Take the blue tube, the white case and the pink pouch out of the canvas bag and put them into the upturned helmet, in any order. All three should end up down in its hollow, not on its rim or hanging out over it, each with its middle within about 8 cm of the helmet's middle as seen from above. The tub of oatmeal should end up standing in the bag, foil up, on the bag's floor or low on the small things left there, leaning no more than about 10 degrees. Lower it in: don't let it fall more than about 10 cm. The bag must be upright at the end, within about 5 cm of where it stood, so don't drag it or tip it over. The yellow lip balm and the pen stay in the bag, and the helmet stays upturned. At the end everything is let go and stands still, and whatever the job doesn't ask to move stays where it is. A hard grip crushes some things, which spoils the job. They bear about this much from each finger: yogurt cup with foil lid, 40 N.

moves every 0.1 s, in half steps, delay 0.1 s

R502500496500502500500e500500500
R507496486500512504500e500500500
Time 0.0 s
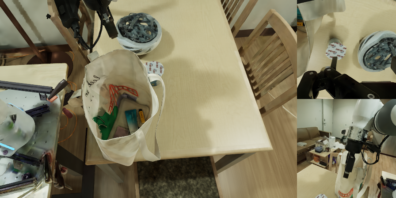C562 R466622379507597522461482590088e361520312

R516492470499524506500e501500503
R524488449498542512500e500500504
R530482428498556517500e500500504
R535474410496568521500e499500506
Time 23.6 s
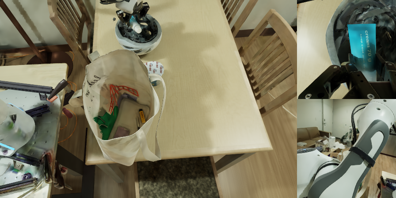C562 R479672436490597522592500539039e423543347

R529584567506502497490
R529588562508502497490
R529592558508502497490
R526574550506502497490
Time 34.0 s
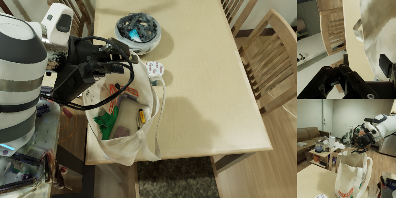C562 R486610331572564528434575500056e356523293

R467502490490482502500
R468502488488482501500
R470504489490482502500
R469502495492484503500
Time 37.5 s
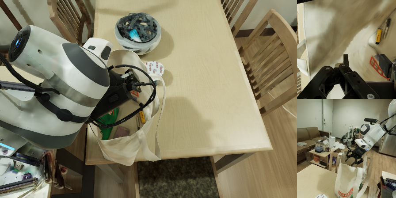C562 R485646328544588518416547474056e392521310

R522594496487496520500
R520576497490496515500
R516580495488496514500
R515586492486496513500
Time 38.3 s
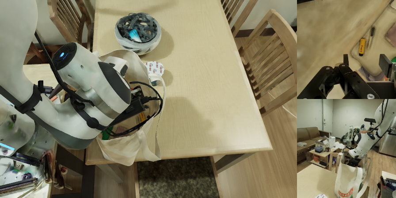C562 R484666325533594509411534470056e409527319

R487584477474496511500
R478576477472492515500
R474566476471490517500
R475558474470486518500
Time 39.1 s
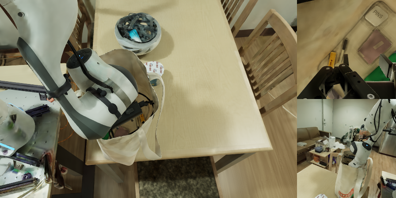C562 R474684319519598489414512451056e419535336

R493542474476464519500
R498544479477460518500
R501546480479458519500
R507544481480458517500
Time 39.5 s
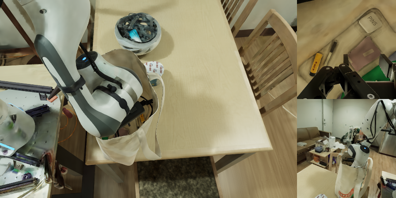C562 R471690315514597482424499435056e423541342

R512542481481460515500
R515538479483464511500
R517536480484470510500
R517532480486476506500
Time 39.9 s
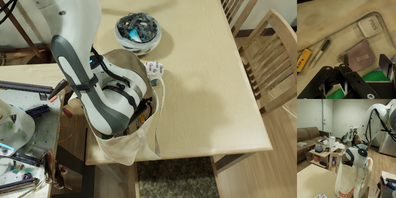C562 R471694313512597478434491426056e426545346

R520524483489482503500
R519522485490484502500
R517520484490486502500
R517520484491488500500
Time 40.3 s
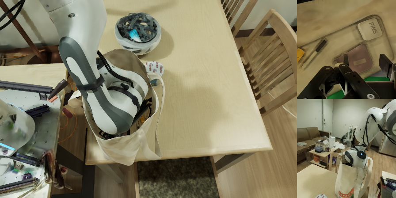C562 R471697311511596474439486422056e428549348

R515520483490488502500
R516518486493488501500
R516514490493490501500
R517510493496492500500e506516514
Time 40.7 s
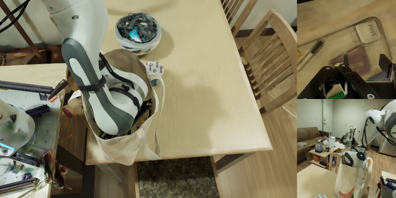C562 R471699310511595473441484421056e429550349

R518508496496492500500
R518506496496494498500
R514504494496496500500
R513502496
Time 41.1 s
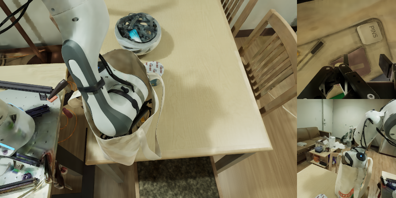C562 R471699309512595472442484420056e429551350

R512502499
R506502501
hold
hold
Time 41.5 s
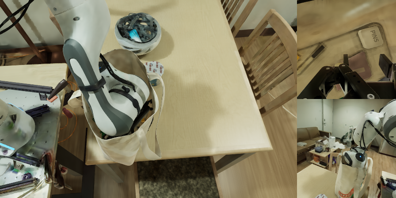C562 R473700309513595471443483419056e429552351

R497498501
R497498501
R496496503
R496498503
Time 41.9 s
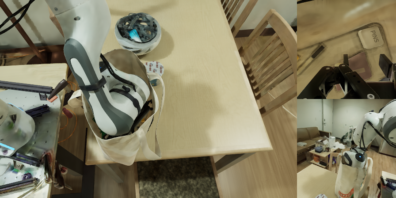C562 R473700309512595471443483420056e429553351

hold
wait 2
R500502496498498499500
R503506490494494499500
R503510481488492501500
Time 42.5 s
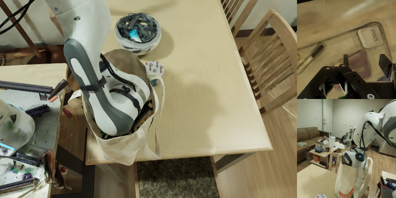C562 R473700309512595471444482419056e429553352

R505514473486490502500
R508520463482488500500
R510526458480488499500
R514528455482490495500
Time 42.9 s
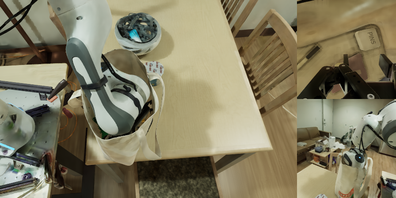C562 R473701306512593466447477418056e430556354

R517528459483492494500
R516522465488494494500
R516520472490496493500
R515518479493498492500
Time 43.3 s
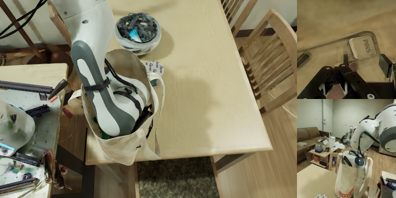C562 R474705301514591461449473419056e431560357

R515518481494498490500
R512516486496500491500
R509518487497500492500
R506520488497502492500
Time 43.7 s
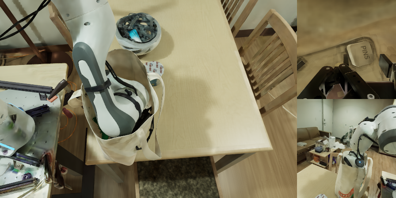C562 R475706299516590459449472419056e432561357

R506520489497502492500
R503518490499502493500
R501516494501502494500
R502512496501502494500
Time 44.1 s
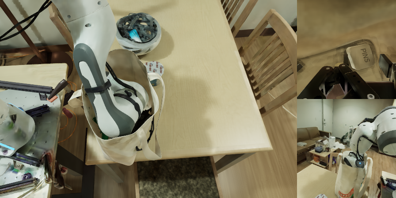C562 R476707298518589458449472419056e432562357

R502510496501502494500
R502508496501502494500
R499506497
R496502498
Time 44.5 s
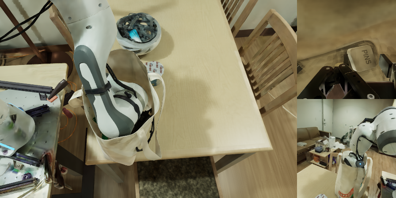C562 R476708297519589458448473419056e433562357

hold
R497498501500500500460
R497498501500500500460
R496498500500500500460
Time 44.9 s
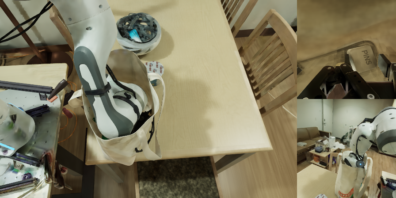C562 R476708297520589458447473419047e433562356

R496498500500500500460
R496498500500500500460
R497498501500500500460
hold
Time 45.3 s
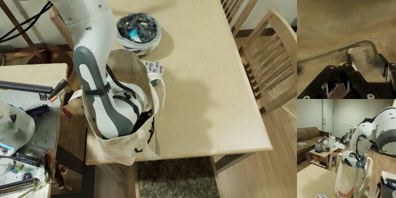C562 R476708297520588458447473419046e433562356

hold
hold
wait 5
R500490504499494502490
R498480508499490506490
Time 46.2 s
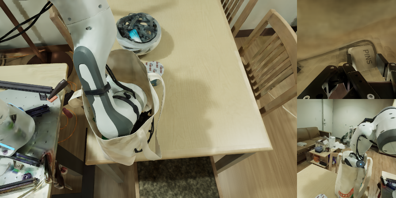C562 R476708297519589458448473419046e432562357

R498470512500488509490
R498460517502488510490
R491452522505494512490
R486446527508498511490
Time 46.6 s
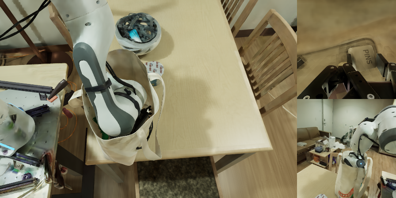C562 R475705299519589459453472417046e431560357

R482444531512504511490
R477444535516508508490
R480446539518516505490
R482448543521524499490
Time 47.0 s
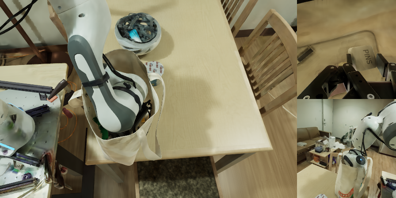C562 R472699305514592464451475417046e428555355

R487448547522534496490
R491450552525542490490
R495452549524546488490
R497454546524548488490
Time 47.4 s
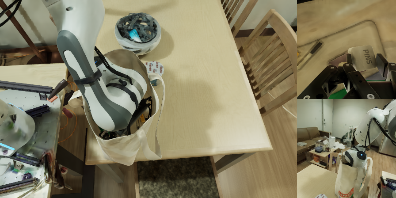C562 R471694311512595472436486424045e424548352

R499454540523548487490
R501454537523548487490
R508450536525546486490
R513448536528544485490
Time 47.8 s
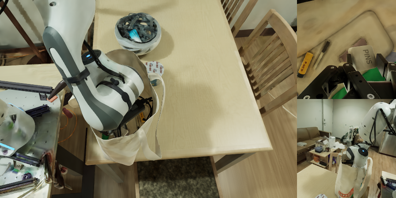C562 R470689316513597478420497440045e421543349

R525440538533540483490
R534434538536536483490
R545426539540528480490
R553418536542522479490
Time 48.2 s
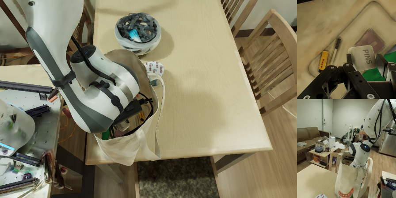C562 R473682321518598489411511455045e417536340

R556406536543512477490
R557396534542504475490
R551386528538500475490
R544378525535496475490
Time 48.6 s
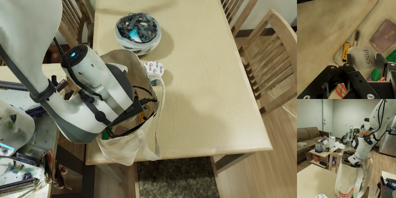C562 R480670326527596506411528464045e411529326

R531372523530496477490
R524370524525496477490
R511364522522496475490
R498358517521498473490
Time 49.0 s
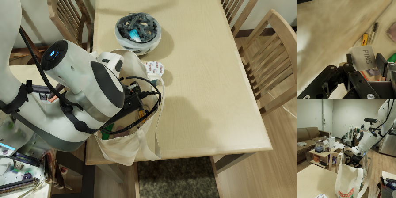C562 R483652328538591519416542467045e397522313

R490360515521500473490
R485362515520502470490
R483370516519502467490
R480376512517504466490
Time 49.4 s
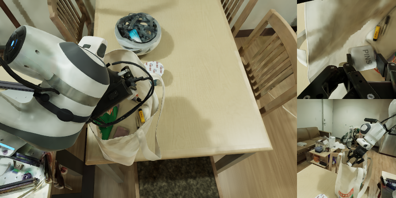C562 R481634331549583527422555470045e379520303

R477378515517502466490e354512452
R471376517517500466490e356520461
R479396536513492471490
R488414559508482472490
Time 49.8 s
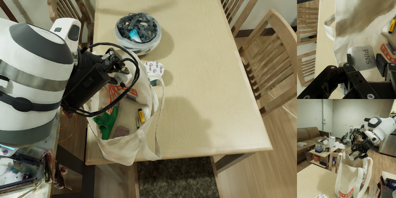C562 R477620334559574532431567473045e364521296

R494432578506478476490
R507458591500474482490
R517478601497474489490
R526490606492472494490
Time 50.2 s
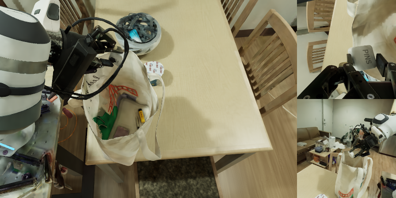C562 R475612345562567540442574466045e357523293

R528496580493478496490
R534504578491478500490
R540508579488476501490
R542510576488478501490
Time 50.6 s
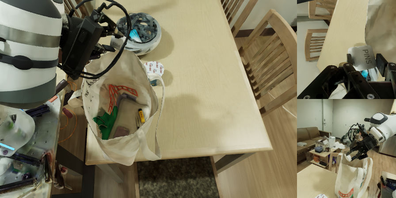C562 R476612357559568544448574457045e363522293

R545516582486476502490
R547522587483474502490
R546520578485476503490
R545526582483474502490
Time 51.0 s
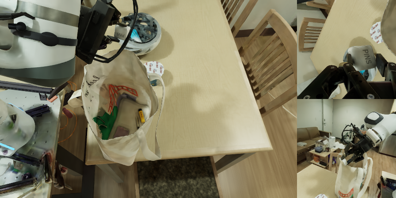C562 R478615369554570546453571447045e372520298

R544532588480472503490
R544534590479472502490
R544542594479470502490
R539546599477468501490
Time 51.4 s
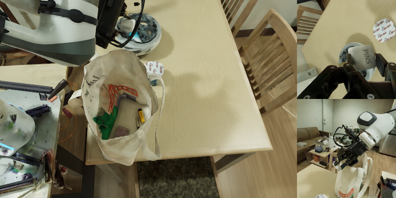C562 R481619379550573546461566436045e381519307

R537552602477468501490
R533542580480474503490
R530546581481476502490
R529550583480474499490
